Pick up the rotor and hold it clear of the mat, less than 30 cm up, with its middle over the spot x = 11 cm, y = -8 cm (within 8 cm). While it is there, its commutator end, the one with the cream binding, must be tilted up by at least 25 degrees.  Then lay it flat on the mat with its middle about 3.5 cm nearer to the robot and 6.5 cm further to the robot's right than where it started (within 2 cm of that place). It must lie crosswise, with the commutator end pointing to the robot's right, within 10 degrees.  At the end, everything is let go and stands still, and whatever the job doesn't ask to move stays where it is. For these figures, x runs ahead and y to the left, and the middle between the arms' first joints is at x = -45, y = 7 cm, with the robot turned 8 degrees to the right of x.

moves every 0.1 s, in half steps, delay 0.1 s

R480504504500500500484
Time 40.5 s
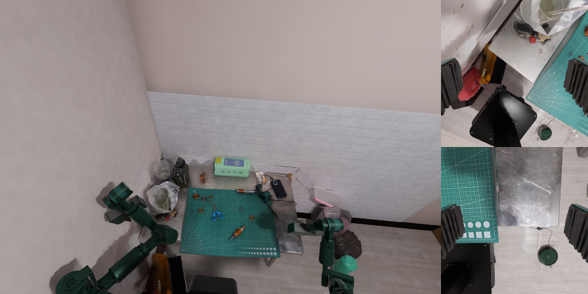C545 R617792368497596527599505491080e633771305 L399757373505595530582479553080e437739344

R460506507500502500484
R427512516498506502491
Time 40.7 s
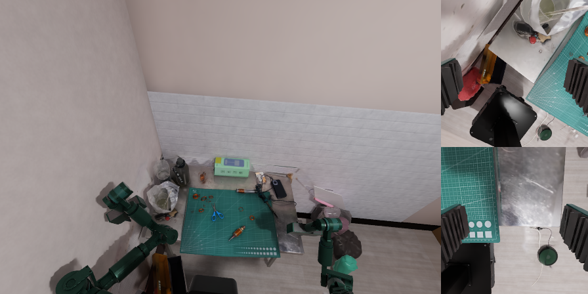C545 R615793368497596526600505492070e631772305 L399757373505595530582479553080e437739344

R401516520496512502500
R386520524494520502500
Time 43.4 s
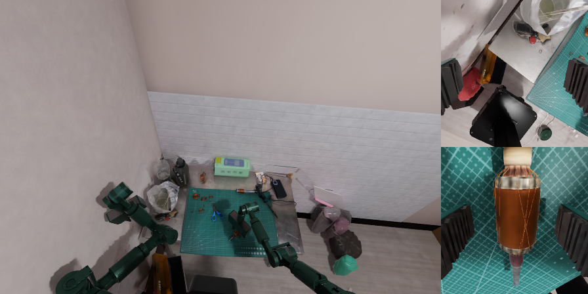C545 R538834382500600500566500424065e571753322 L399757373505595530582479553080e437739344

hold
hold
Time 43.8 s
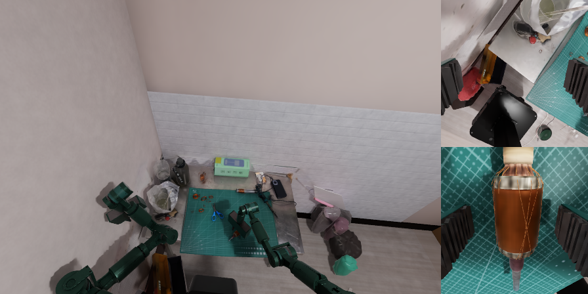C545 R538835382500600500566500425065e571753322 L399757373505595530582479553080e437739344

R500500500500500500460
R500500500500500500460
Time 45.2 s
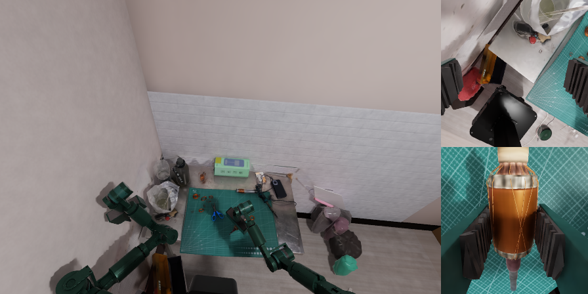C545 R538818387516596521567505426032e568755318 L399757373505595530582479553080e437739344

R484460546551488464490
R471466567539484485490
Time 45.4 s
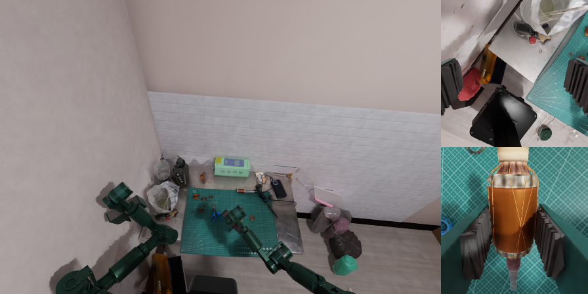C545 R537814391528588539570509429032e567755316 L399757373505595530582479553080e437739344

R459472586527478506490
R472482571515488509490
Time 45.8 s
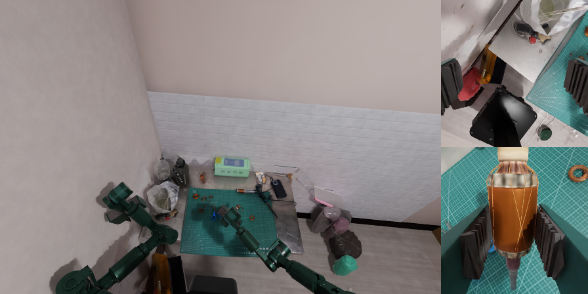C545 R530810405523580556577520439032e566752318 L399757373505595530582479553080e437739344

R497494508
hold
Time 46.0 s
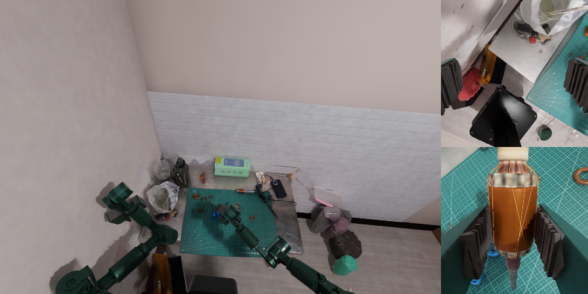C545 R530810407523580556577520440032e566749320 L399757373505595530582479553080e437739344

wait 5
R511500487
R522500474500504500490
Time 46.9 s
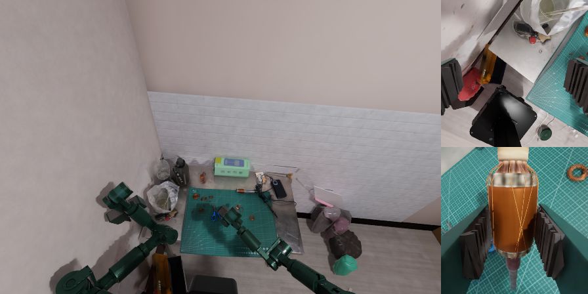C545 R532809402524580554575520437032e568753319 L399757373505595530582479553080e437739344

R560512423477542514490e526518500
R558518423472544522490e537518505
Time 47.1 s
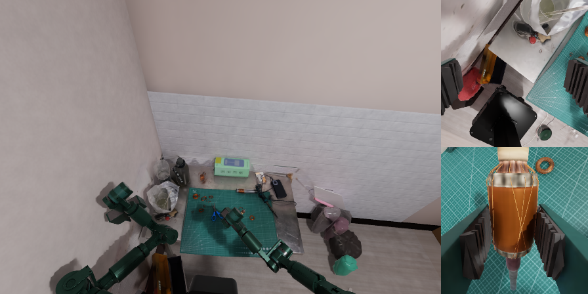C545 R538810394529585545564517425032e570755318 L399757373505595530582479553080e437739344

R555526431470544527490
R549534436470544531490
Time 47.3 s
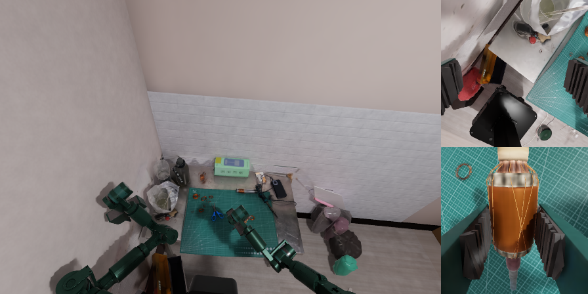C545 R544812386527591530549514414032e574757318 L399757373505595530582479553080e437739344

R540542447473544534490
R534552455475542534490
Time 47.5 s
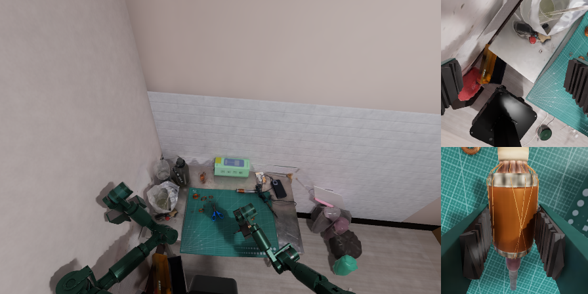C545 R549816380520597516533509406032e577760317 L399757373505595530582479553080e437739344

R521560468479536532490
R514568477484530529490
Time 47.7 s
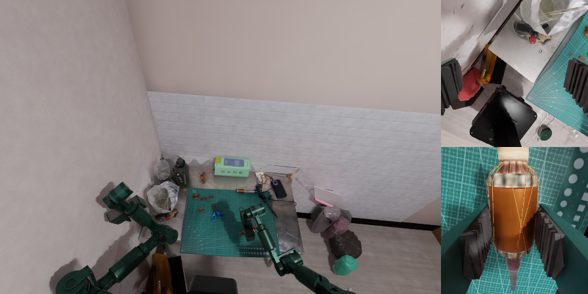C545 R552822376510599506517504402032e581763315 L399757373505595530582479553080e437739344

R507558487491516517490
R505546494496504504490
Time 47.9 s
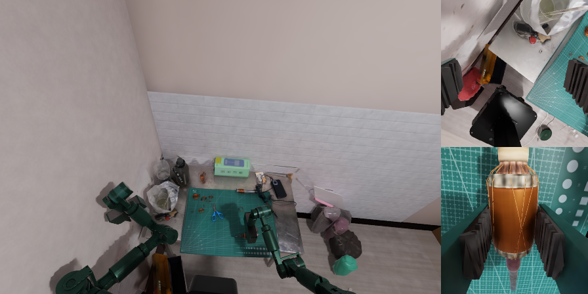C545 R554828374501600500508500400032e583766313 L399757373505595530582479553080e437739344

R504532500
R500522498
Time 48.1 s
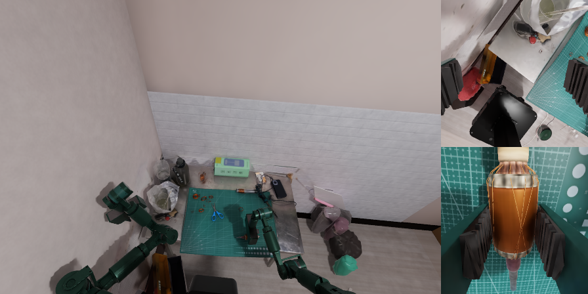C545 R555833374500600500506500400032e584767313 L399757373505595530582479553080e437739344

R500510498
hold
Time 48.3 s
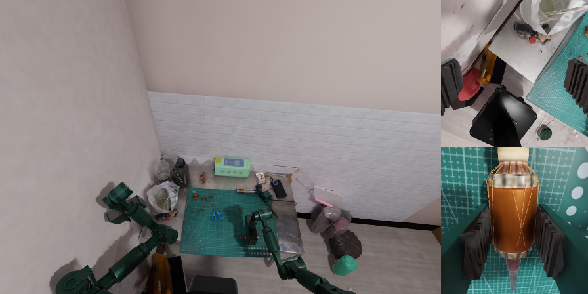C545 R555835374500600500506499400032e584767312 L399757373505595530582479553080e437739344

hold
hold
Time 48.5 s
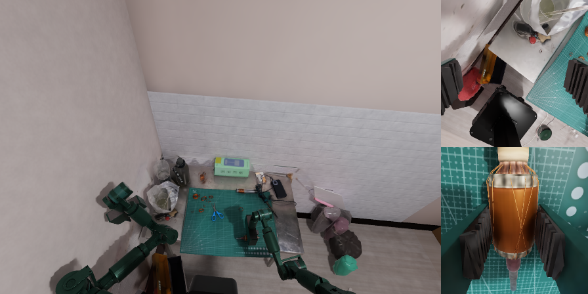C545 R555835374500600499506499400032e584767312 L399757373505595530582479553080e437739344

R498502500500500500525
R498502500500500500525
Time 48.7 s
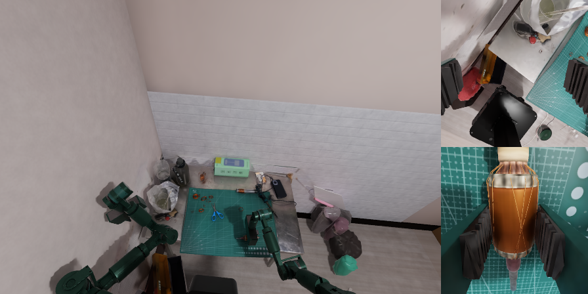C545 R555835374500600500506499400034e584767312 L399757374505595530582479553080e437739344

R500500500500500500520
R500500500500500500509
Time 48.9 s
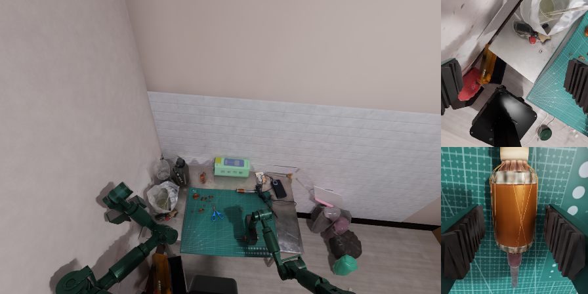C545 R555835374500600500506500400051e584767312 L399757374505595530582479553080e437739344

hold
hold
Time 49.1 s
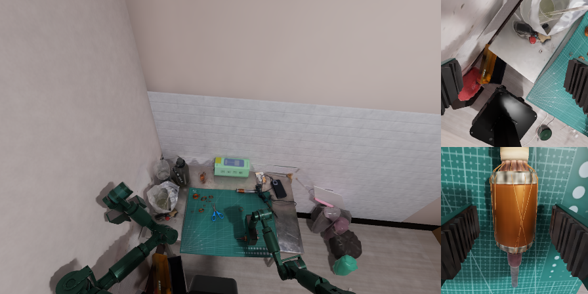C545 R555835374500600500506500400056e584767312 L399757374505595530582479553080e437739344

hold
R500486500
R500472500
R500446500
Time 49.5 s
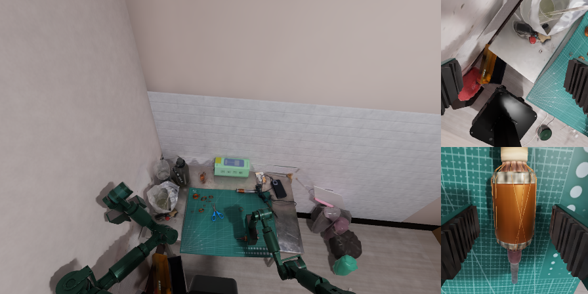C545 R555833374500600500506500400056e584767313 L399757374505595530582479553080e437739344

R500424500
R500414502
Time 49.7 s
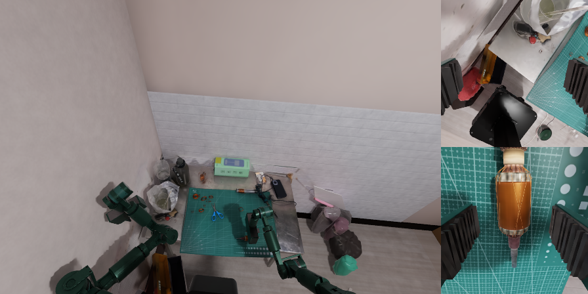C545 R555826374500600500506500400056e584766314 L399757374505595530582479553080e437739344

R500414500
R500436502
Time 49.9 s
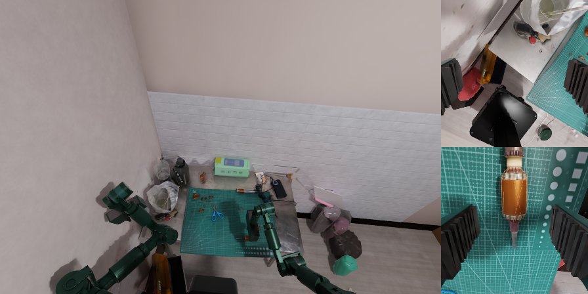C545 R555817374500600500506500400056e583764316 L399757374505595530582479553080e437739344

R500460502
R500482500
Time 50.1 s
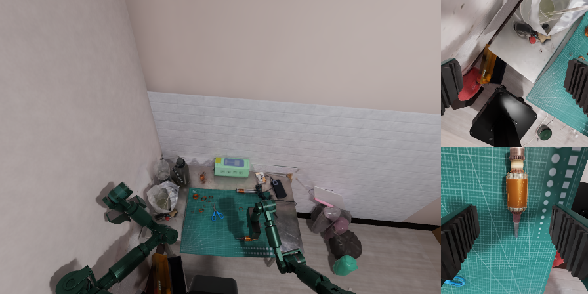C545 R555811375500600500506500400056e583762318 L399757374505595530582479553080e437739344

R500496500
hold
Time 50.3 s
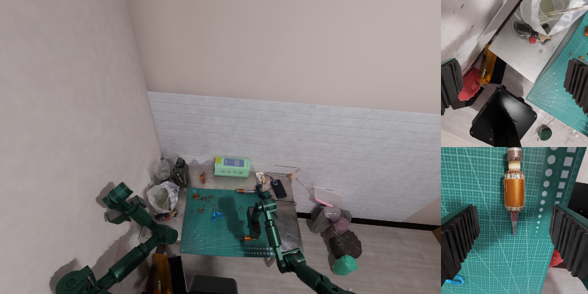C545 R555810374500600500506500400056e583762318 L399757374505595530582479553080e437739344

hold
hold
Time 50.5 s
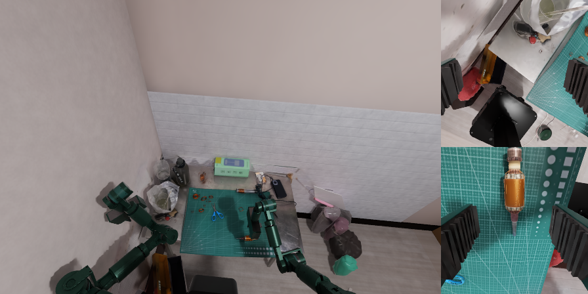C545 R555810374500600500506500400056e583762318 L399757374505595530582479553080e437739344

hold
hold
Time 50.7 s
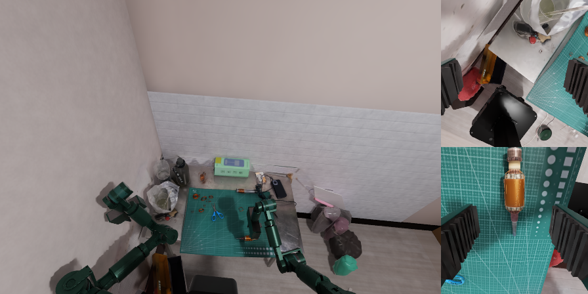C545 R555810374500600500506500400056e583762318 L399757374505595530582479553080e437739344

hold
hold
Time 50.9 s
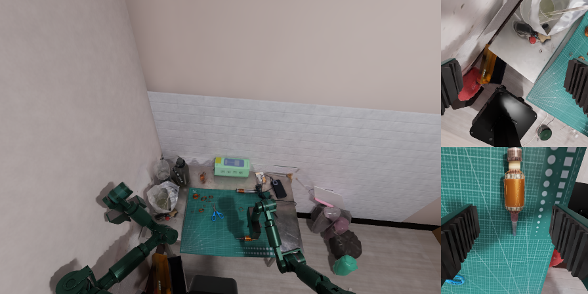C545 R555810374500600500506500400056e583762318 L399757374505595530582479553080e437739344

hold
hold
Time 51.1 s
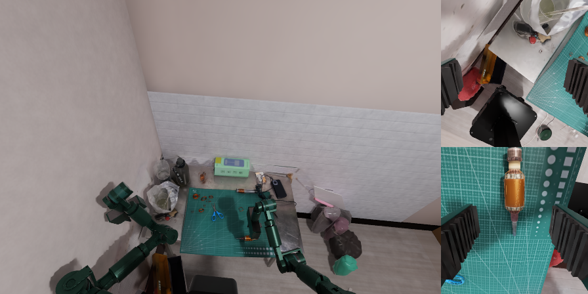C545 R555810374500600500506500400056e583762318 L399757374505595530582479553080e437739344

hold
hold
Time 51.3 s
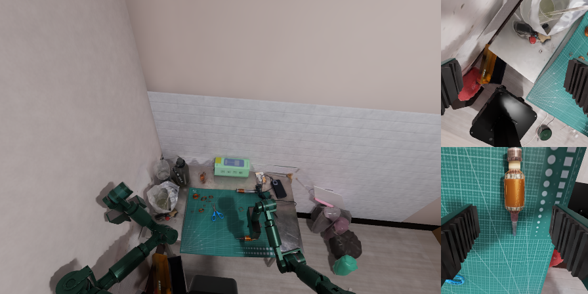C545 R555810374500600500506500400056e583762318 L399757374505595530582479553080e437739344

hold
hold
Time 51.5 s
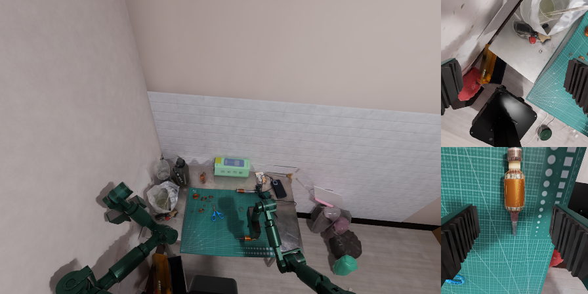C545 R555810374500600500506500400056e583762318 L399757374505595530582479553080e437739344

done
